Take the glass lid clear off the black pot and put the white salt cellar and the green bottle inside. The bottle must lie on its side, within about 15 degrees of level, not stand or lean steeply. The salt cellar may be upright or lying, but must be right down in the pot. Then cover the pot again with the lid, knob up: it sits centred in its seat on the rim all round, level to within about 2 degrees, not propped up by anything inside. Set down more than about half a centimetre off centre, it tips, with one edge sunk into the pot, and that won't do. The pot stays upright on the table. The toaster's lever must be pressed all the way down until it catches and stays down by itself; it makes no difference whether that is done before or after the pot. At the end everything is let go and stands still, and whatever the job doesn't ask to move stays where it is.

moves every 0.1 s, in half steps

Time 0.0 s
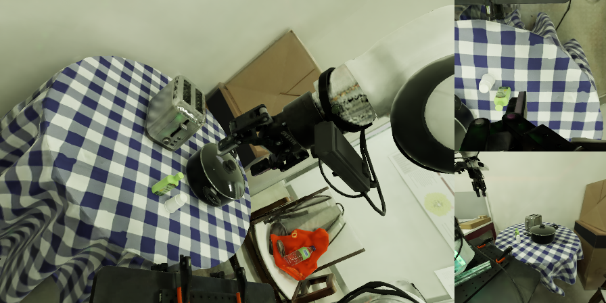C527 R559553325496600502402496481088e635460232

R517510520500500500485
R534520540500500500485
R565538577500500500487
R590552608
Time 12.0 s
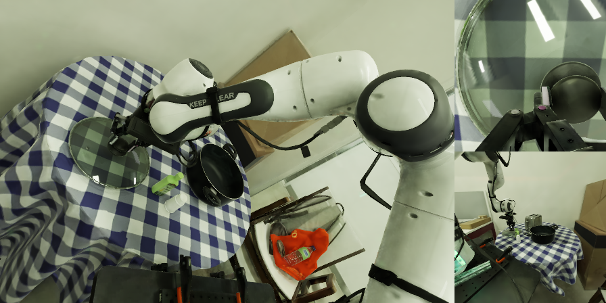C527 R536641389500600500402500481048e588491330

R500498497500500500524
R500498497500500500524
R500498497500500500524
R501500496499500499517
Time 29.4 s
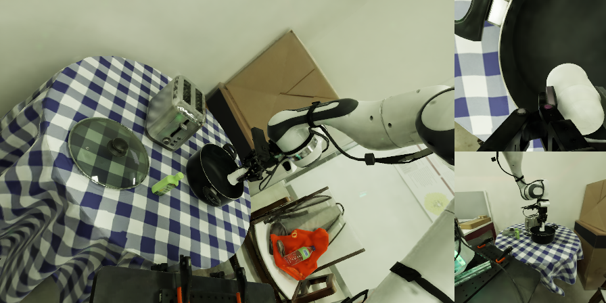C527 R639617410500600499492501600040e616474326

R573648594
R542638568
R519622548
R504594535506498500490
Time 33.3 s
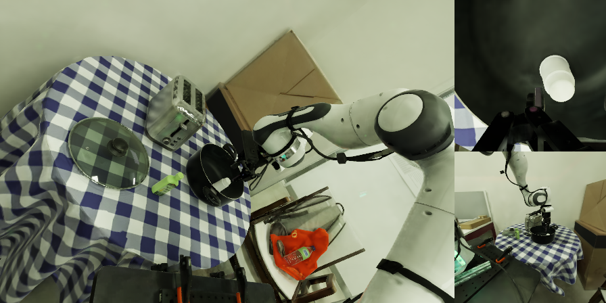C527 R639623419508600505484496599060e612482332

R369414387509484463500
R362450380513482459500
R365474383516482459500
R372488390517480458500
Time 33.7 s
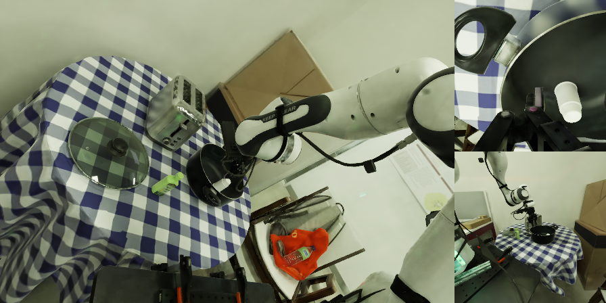C527 R616616403527595512471496596060e592473314

R376492400519480456500
R382492414523480455500
R383492427524478453500
R386492436527478451500
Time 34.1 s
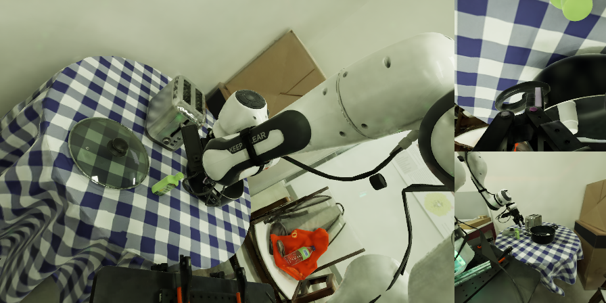C527 R595617384543587523458497591060e572476293

R387492440527478448500
R389494447526478449500
R389494455527480451500
R411500478526484461500
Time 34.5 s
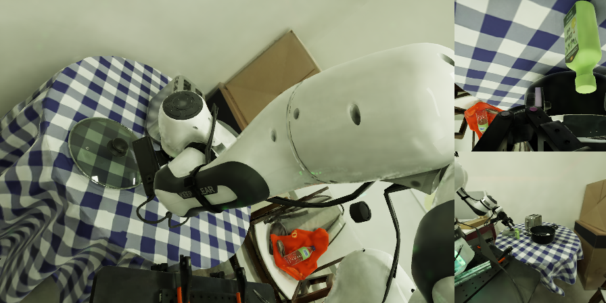C527 R577619370557574536446501584060e559486270

R429510494521488470500
R460508514517494480500
R480500525511500489500
R489490528510504493500
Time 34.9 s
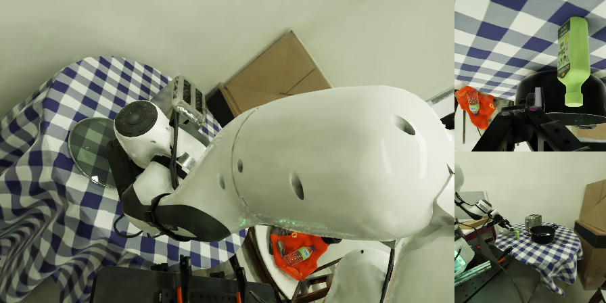C527 R572622368561566543441502581060e554494262

R489486523509504497500
R486486520507504499500
R486486517506504500500
R487486515
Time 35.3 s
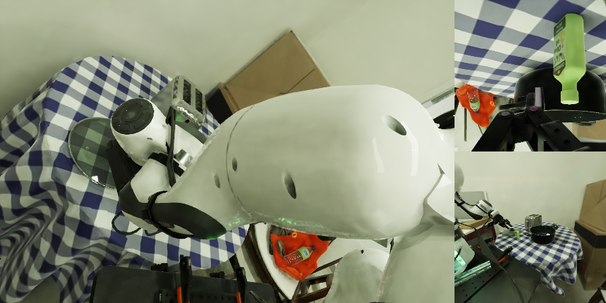C527 R571621369562565544442501582060e553495262

R493490513
R499494507
hold
hold
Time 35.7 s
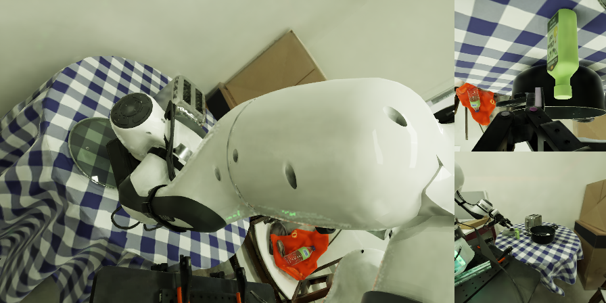C527 R570620371563564544443500582060e553495263

hold
hold
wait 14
R504518504500500500512
R510536510500500500512
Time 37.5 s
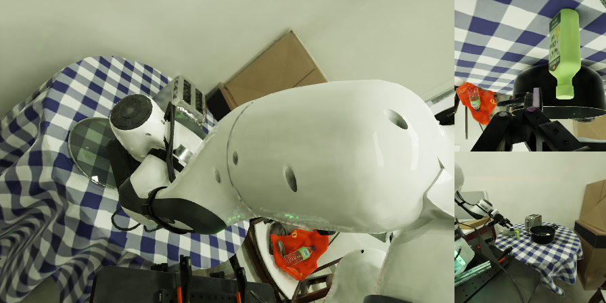C527 R571621370563564544443500582068e553496263

R527562524500500500509
R541586538
R551588548
R552582553
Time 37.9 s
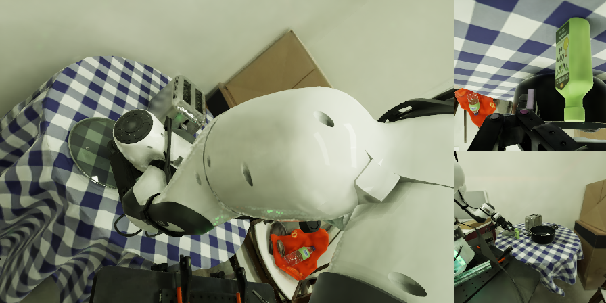C527 R577629373563564544443501582072e550501268

R539566548
R528556540
R511540528
R500528517
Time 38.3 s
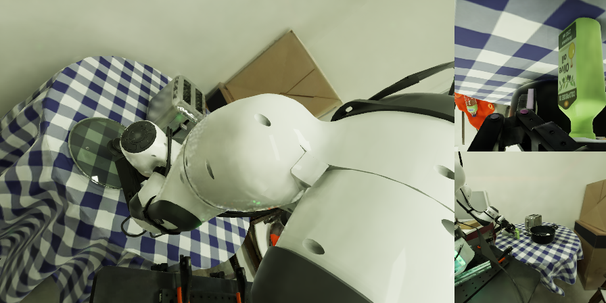C527 R582635378564563544442501582072e548507272

R494522511
R493518507
R496518507
R497516508
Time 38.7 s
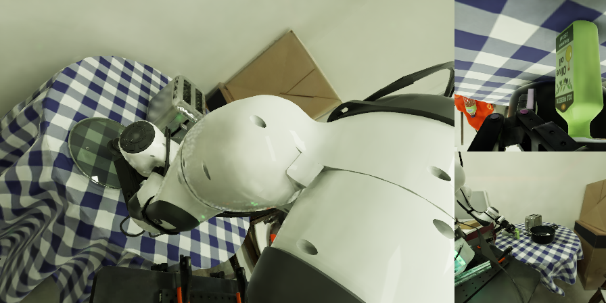C527 R582636378563564544442501582072e548508273

R499516507
R500512508
R500508506
R500504503
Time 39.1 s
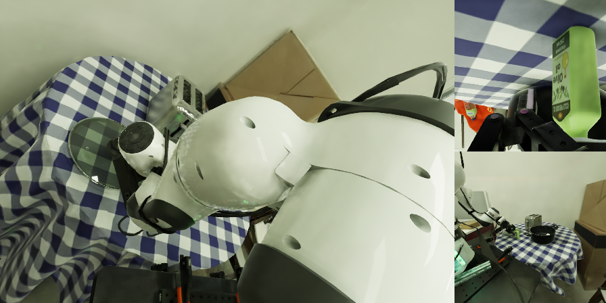C527 R582637379563564544443500582072e547510274

hold
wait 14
R506496503
R513496507
R513496507
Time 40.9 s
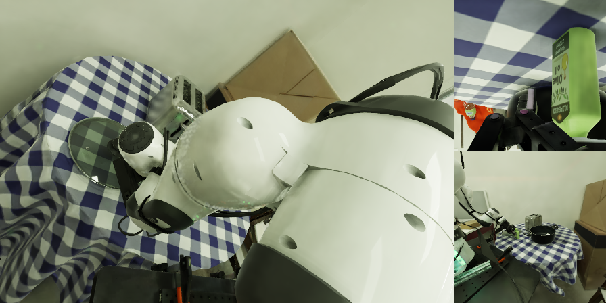C527 R582638379563564544443500582072e547510274

R511496509
R508496509
R506496509
R506498509
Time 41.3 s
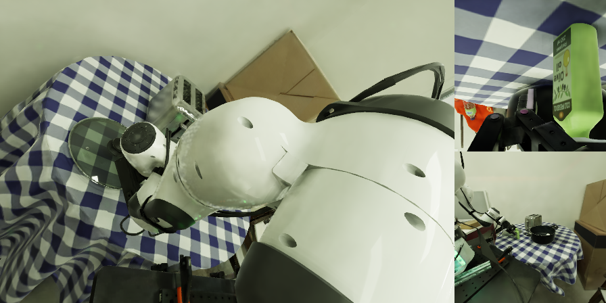C527 R583637380563564544443500582072e547510274

R503500506
hold
hold
hold
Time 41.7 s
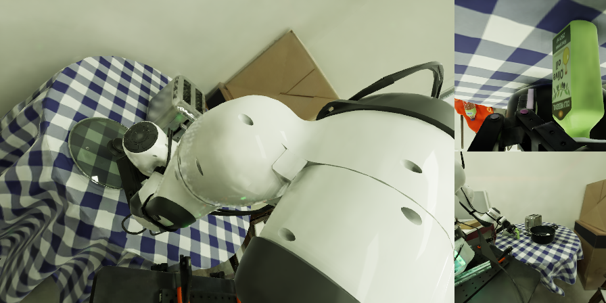C527 R583637380563564544443500582072e547510275

hold
R499500499500500500460
R499500499500500500460
R499500499500500500460
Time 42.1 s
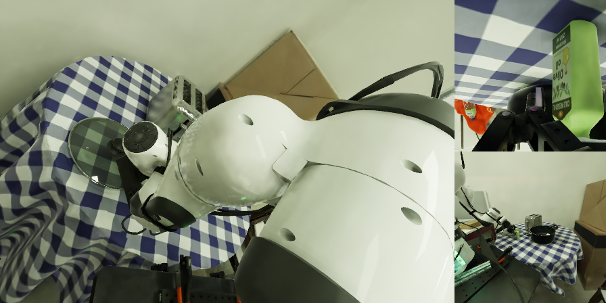C527 R583637380563564544443500582055e547510275

R499500499500500500460
R499500499500500500460
R499500499500500500460
R499500499500500500465
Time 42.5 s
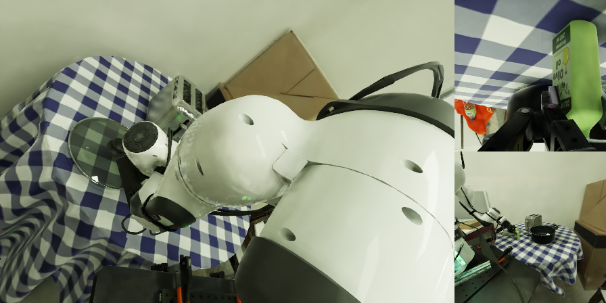C527 R583637380563564544443500582035e547510275

R499500499500500500466
R499500499500500500466
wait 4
R500474500
R500446500
R511400506491494503490
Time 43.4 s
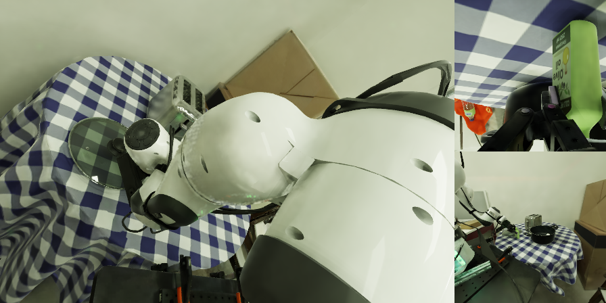C527 R582634381562565544442499582035e548507275

R523360509484490504490
R542350514466480511490
R555360516450470518490
R565394517439464524490
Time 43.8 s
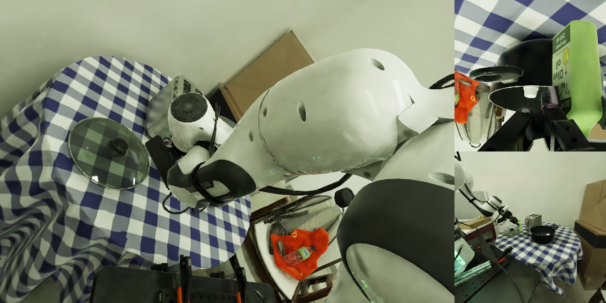C527 R588613387557571542433510573035e558489277

R566424519433462529490
R562448523432460533490
R554456531433458535490
R546466536436456535490
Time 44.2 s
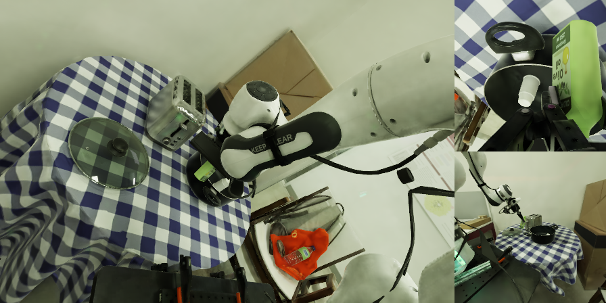C527 R600606392540588524418523553035e582468295

R544468541438456531490
R544474544439456526490
R546484544439456524490
R546502541439456521490
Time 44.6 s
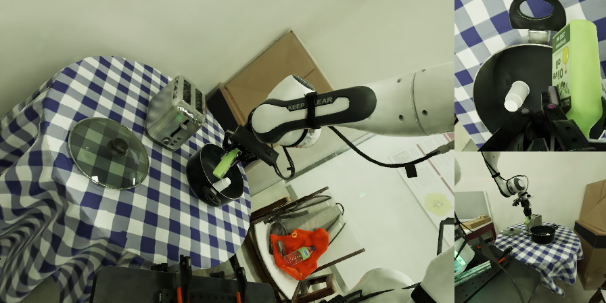C527 R609600399522597503406521525035e603463307

R546516541438456519490
R546534544438456519490
R548552548435456519490
R549580553433456518490
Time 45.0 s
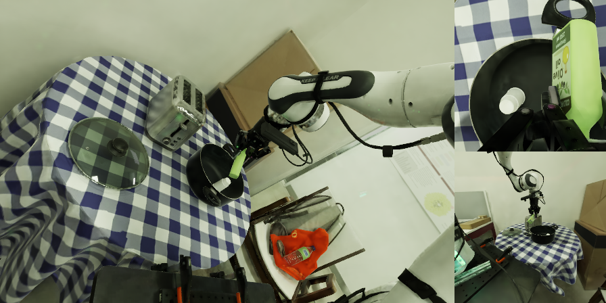C527 R619598404514597478401513497035e609469318

R549602555433456518490
R538650550443464514490
R524688541455472511490
R505712525469484505490
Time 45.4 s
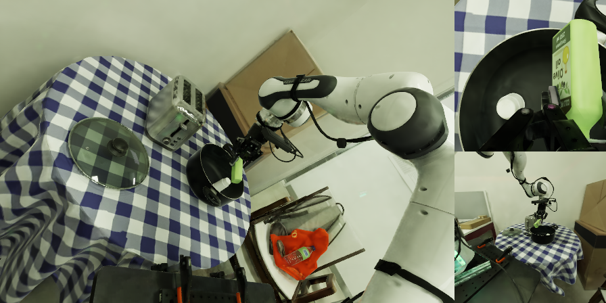C527 R627612411513590458403503477035e611487336

R493716513479492504490
R484684504484496501490
R484650504492500500490
R486616506
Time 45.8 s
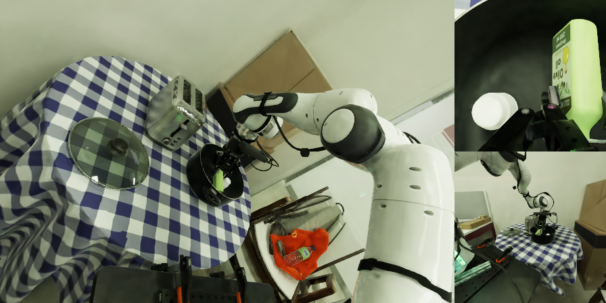C527 R627635412514587453404501473035e611506346

R487594501
R487570499
R489554494
R490544493
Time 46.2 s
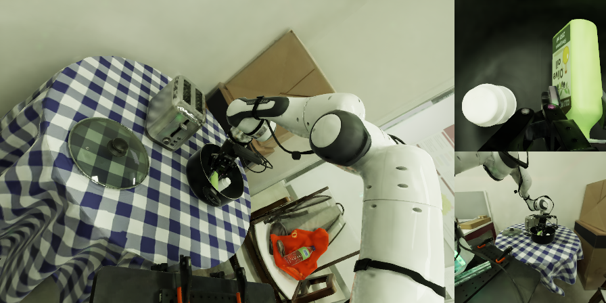C527 R627640413514587453404501473035e611511347

R489542491
R489542489
R489542486
R492538486
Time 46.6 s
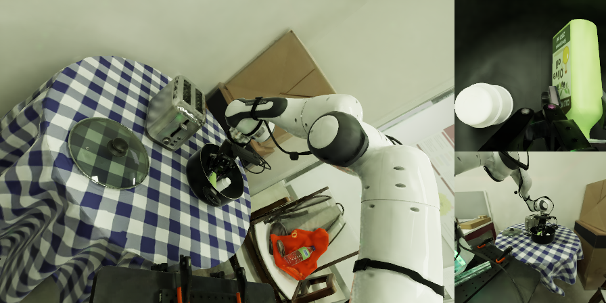C527 R626643413513587452404500473035e611512348

R494528491
R497514497
hold
R499494504
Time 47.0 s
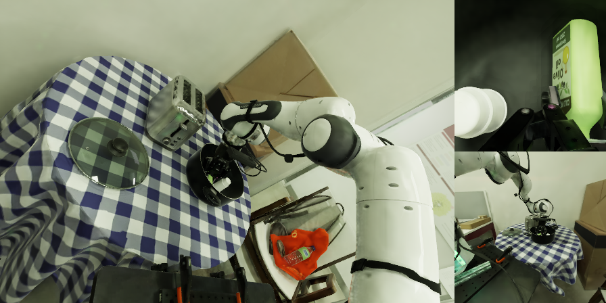C527 R626646412513586451403500474035e611515348

R500492503
R500494500
R501494496
R500496494
R500496494
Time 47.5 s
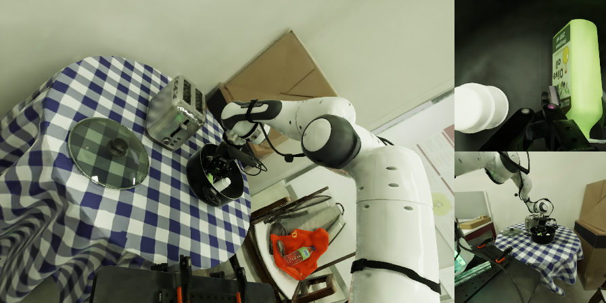C527 R626646413513587452403500475035e611515348

R500496494499500501525
R500496494499500501525
R500496494499500501525
R500496494499498501517
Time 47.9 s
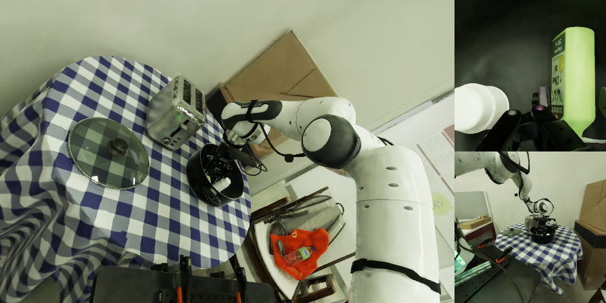C527 R626646413513587452403500475056e611515348

R499496496499498501509
R497496494
R499496496
R501496496
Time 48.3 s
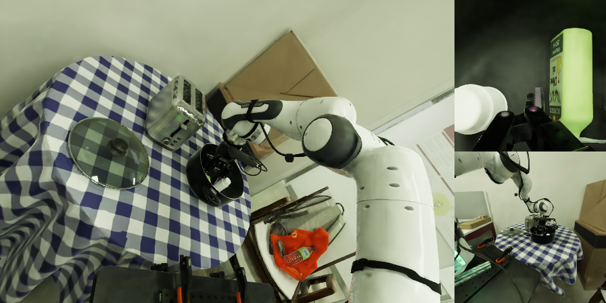C527 R626646412513587452403500475060e611515348

R501498496
R501498499
hold
hold
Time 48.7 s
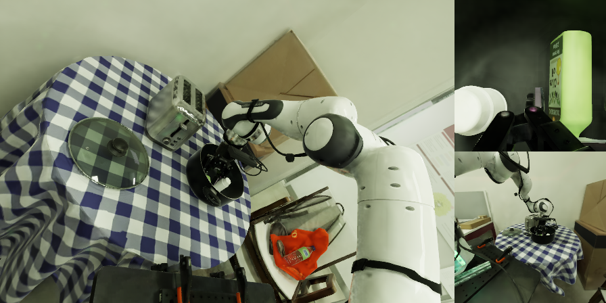C527 R626645412512587451403500474060e611514348

R501474501
R500448503
R491400503501500499500
R484364504
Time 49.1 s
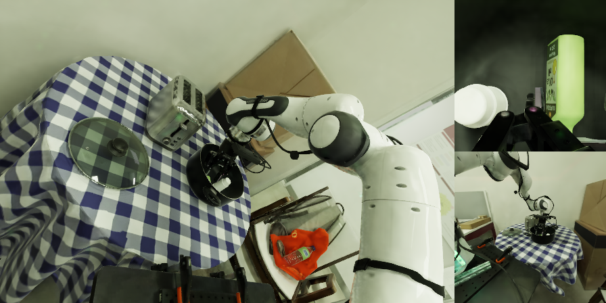C527 R625638413511587452403499475060e611509347

R458344494507500499500
R432340483510500499500
R397368464517502497500
R370398451520504497500
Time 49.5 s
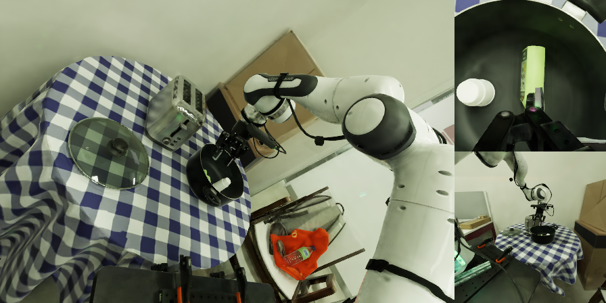C527 R613616413509590456403497474060e609493339

R352444441525506497500
R345478440530506499500
R345508440531508500500
R348524442531510503500
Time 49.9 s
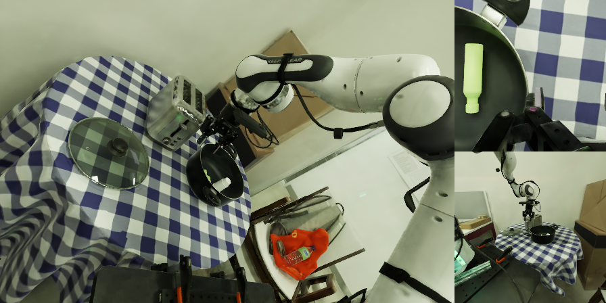C527 R588611405508594468403499474060e602480328

R350532445531510503500
R350534451532512504500
R349534455531512506500
R348532457531512506500
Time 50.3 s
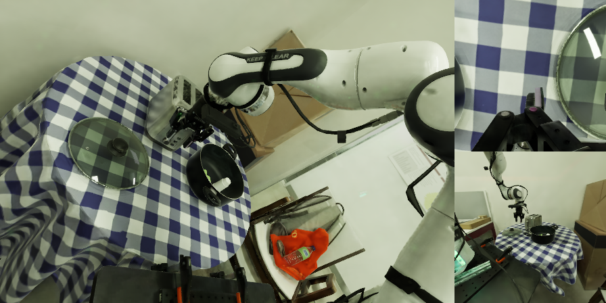C527 R563617395505598482403500475060e595477321

R352530461531512506500
R356530465530512507500
R383526475525512506500
R407524488521510504500
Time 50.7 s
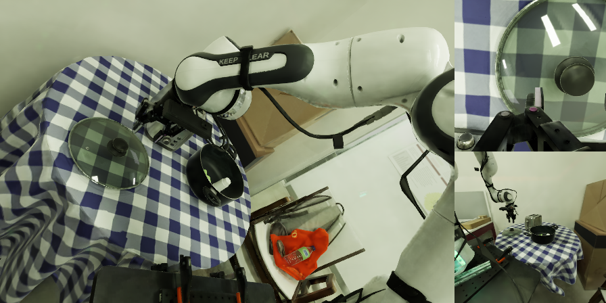C527 R541620387500600494403499477060e587477316

R449520505516508502500
R479518518510508499500
R498516527507508499500
R504514530507506499500
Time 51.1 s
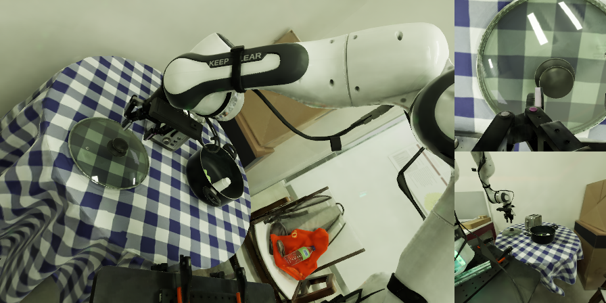C527 R536620385499600497402499478060e585477314

R501514530507506499500
R503514528507506499500
R501512524504504499500
R498510518
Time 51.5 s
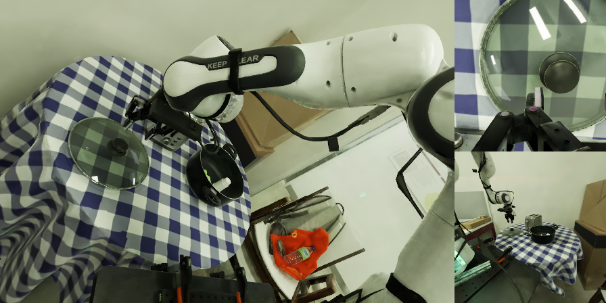C527 R537622387499600499402499481060e584478315

R494506511
R493502507
R496498501
R497498500
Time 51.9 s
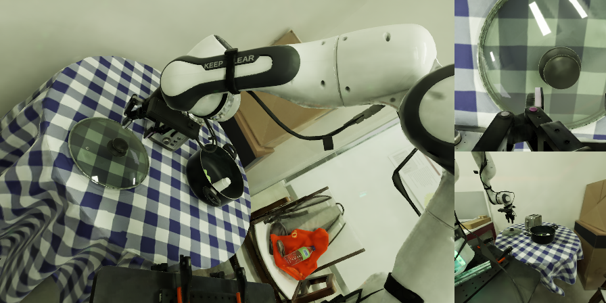C527 R536622389500600500402500481060e584479316

hold
R503498497
R503498497
R503498497
R503498497
R501498496
R501498496
R501498496
R503498497
R503498497
R503498497
R503498497
R501498496
R503526497499500499512
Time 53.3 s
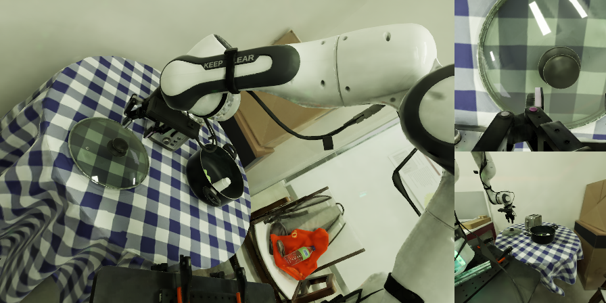C527 R536622389500600500402500481062e583480316

R504552499500500500512
R506582500500500500509
R501606504
R496604510
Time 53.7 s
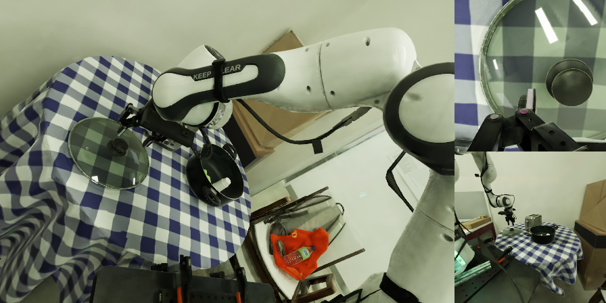C527 R539631387502600499402502481073e581484318

R487592513
R482560515503502506500
R479534518501502507500
R479514518501502507500
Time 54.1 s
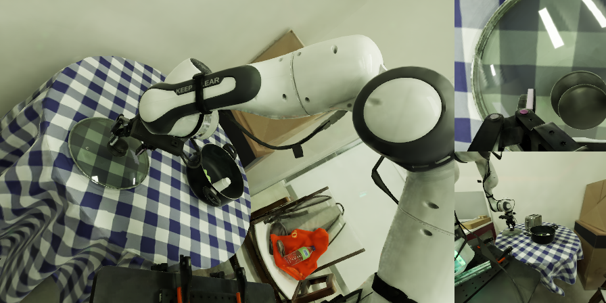C527 R539640387504600499402503480073e578490321

R480506514501502507500
R483506511501502507500
R486508508501502507500
R487510507500502506500
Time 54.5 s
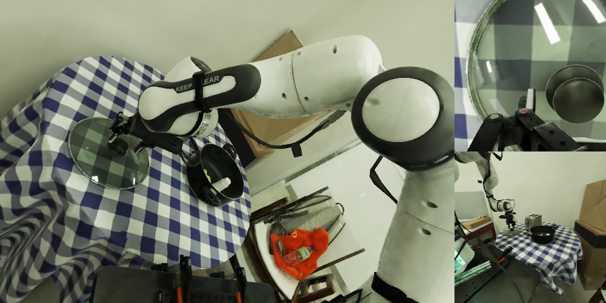C527 R538640388502600500402502480073e578490321

R491510506
R496508504
R497504503
hold
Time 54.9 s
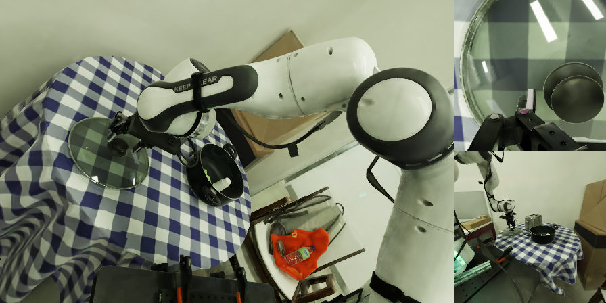C527 R537641389501600499402501482073e578491322

hold
hold
hold
hold
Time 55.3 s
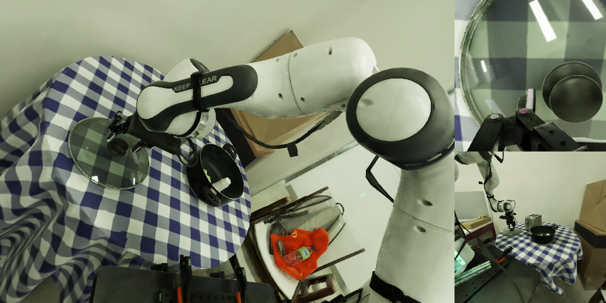C527 R537641389500600500402500481073e578491322

hold
hold
hold
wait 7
R501498499500502500460
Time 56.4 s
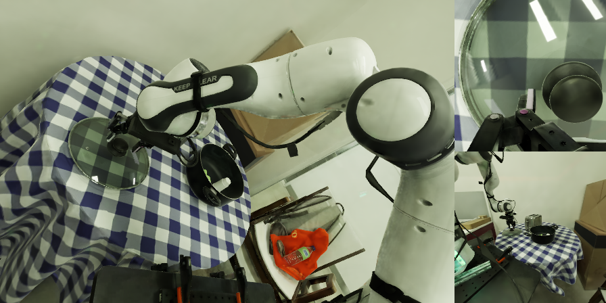C527 R537641389500600499402500481071e578491322

R501498499500502500460
R501498499500500500460
R501498499500500500460
R501498499500500500460
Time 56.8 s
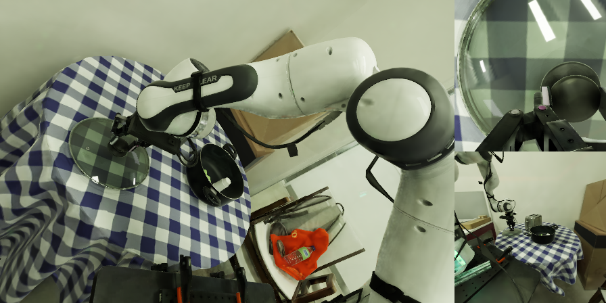C527 R537641389500600499402500481048e578491322

R501498499500500500460
R501498499500500500460
R501498499500500500460
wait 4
R503470497
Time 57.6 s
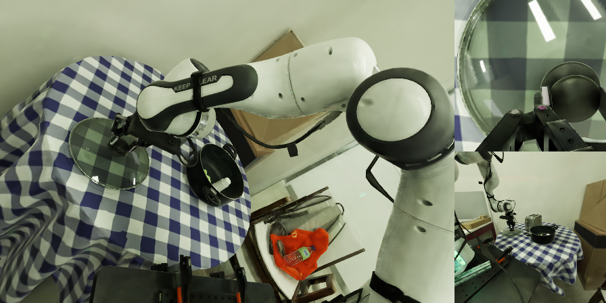C527 R537641389500600499402500481048e579491322

R503444497
R511394497
R521350499
R554326492
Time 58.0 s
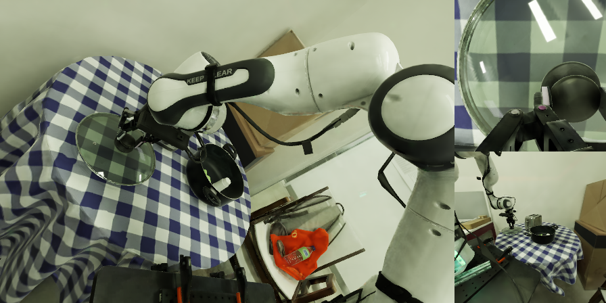C527 R538631389499600500402499482048e582484319

R582318484
R623346471
R649376463
R670414462
